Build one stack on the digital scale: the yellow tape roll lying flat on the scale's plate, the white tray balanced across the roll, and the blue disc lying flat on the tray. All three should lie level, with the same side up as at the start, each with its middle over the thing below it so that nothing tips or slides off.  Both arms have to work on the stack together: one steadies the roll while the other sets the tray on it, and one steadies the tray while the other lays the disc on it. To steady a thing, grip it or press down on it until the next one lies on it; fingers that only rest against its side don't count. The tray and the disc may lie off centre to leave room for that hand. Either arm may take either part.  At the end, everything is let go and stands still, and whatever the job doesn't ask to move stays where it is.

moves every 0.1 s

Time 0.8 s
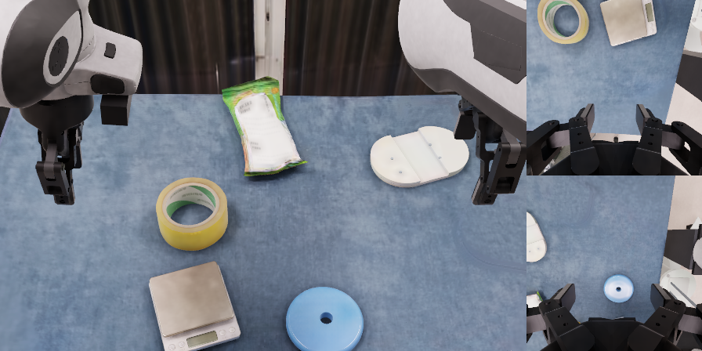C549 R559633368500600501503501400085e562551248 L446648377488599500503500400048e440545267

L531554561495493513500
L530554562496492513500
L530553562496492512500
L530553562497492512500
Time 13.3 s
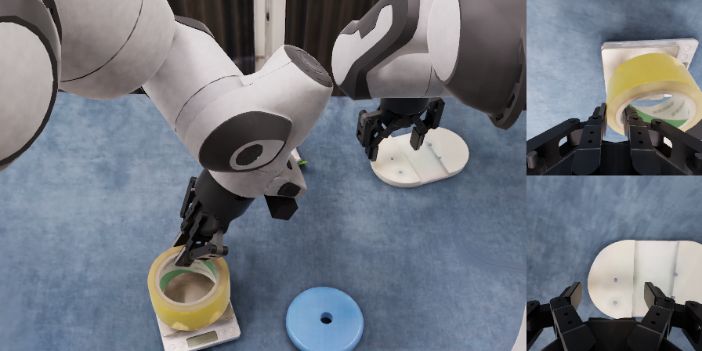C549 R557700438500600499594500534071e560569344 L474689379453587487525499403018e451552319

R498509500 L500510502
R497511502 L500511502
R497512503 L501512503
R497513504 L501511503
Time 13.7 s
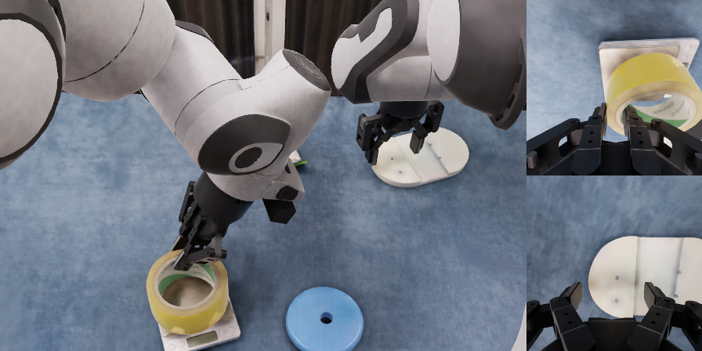C549 R557702437501600498594500534071e560569344 L473690378452587486526498403018e451553320

R497513504 L502511504
R497514504 L502510504503500500490
R498513505 L502509505504500500490
R498511505 L502509505504500500490
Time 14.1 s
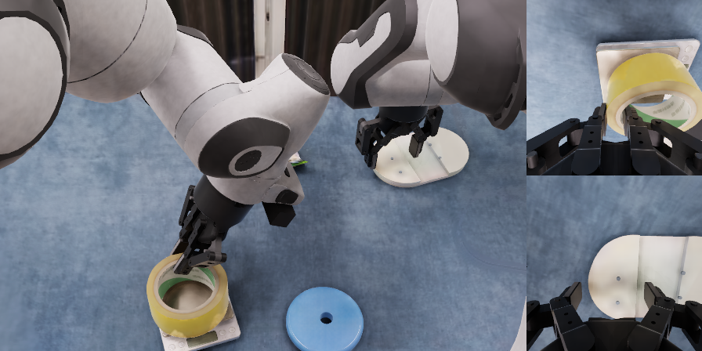C549 R557703437501600498594500535071e560569345 L473692378453587485526497403018e452554321

R498509506 L502508505504500500490
R498508506 L501507505504500500490
R498507506 L501506506504500500490
R498507506 L501505506504500500490
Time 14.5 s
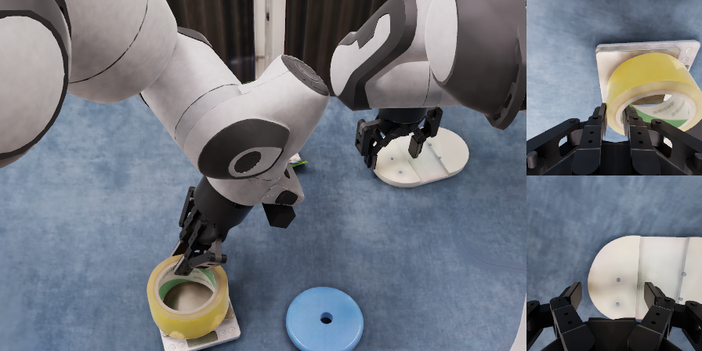C549 R557704437501600498594500535071e560570345 L473692378453587485526497403018e452554321

R498507505 L502505506504500500490
R498506504 L502505506504500500490
R499503504 L501505505504501501490
R500500504 L500504503503501501490
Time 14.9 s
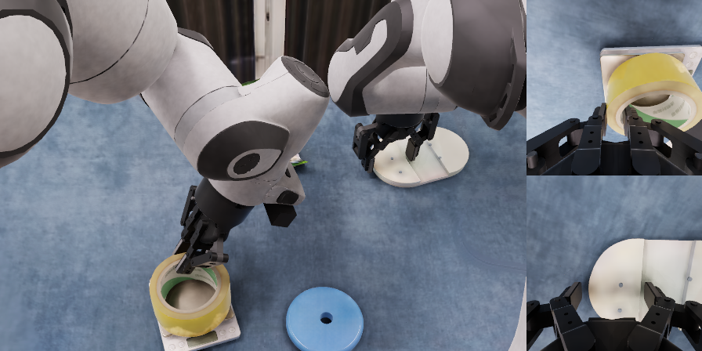C549 R556706437500600499594500535071e559571346 L474693379453587487526499403018e452554322

R501498504 L500502501
R501498503
hold
hold
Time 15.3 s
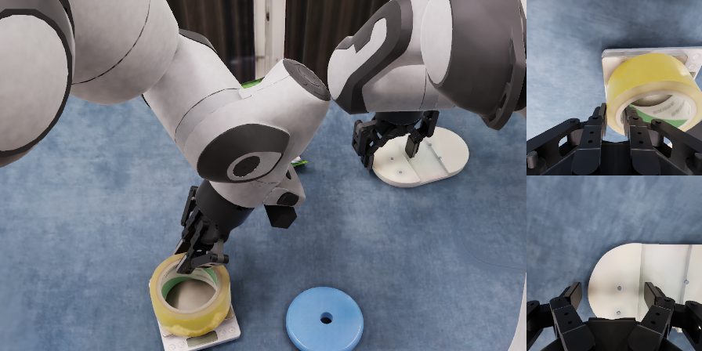C549 R556705439501600500594500534071e559571346 L474694380453587488526500403018e452554322

R502501498
R501501498
R501500498
hold
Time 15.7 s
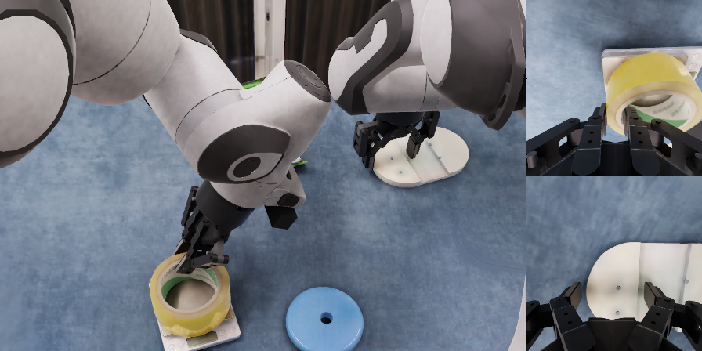C549 R556706438501600500594499534071e559571346 L474694380452587488526500403018e452554322

hold
R500499499500499500460 L499500499500500500530
R500499499500499500460 L499500499500500500530
R500499500500499500460 L499500499500500500530
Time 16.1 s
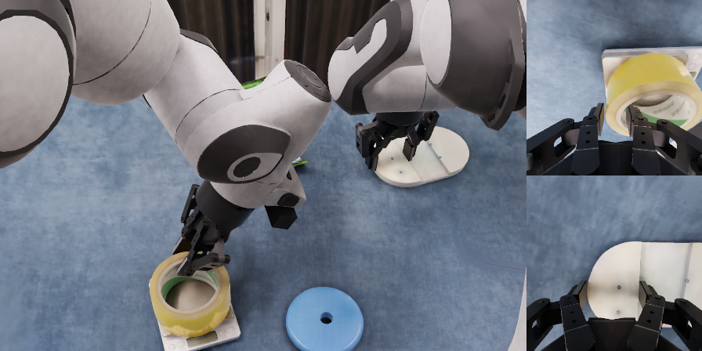C549 R556706438501600499594499534057e559571346 L474694380452587488525501403033e452554322

R500499499500499500460 L499500499500500500521
R500500499500499500460 L499500499500500500509
R500500499500500501460
hold
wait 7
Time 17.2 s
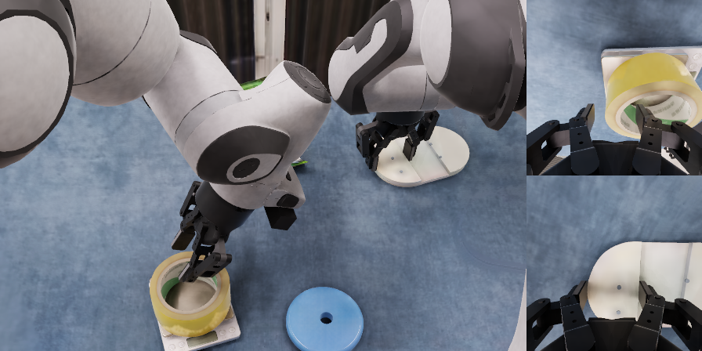C549 R556706438501600499594499535057e559571346 L474694379452587488525501403048e452554322

hold
hold
R498499500
R498499500
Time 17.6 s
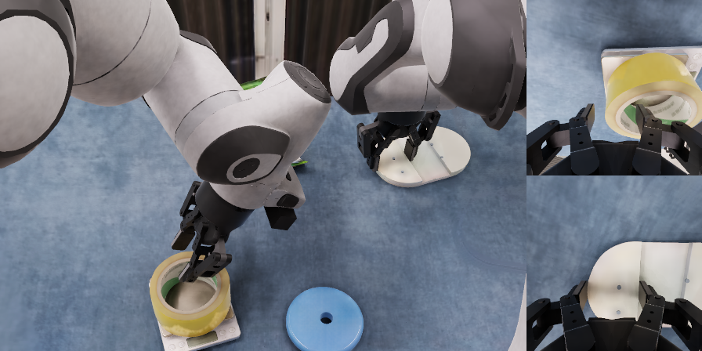C549 R557706438501600499594499535057e559571346 L474694379452587488525501403048e452554322

R497499500
R498499500
R498499500
R498499500
R498500500
hold
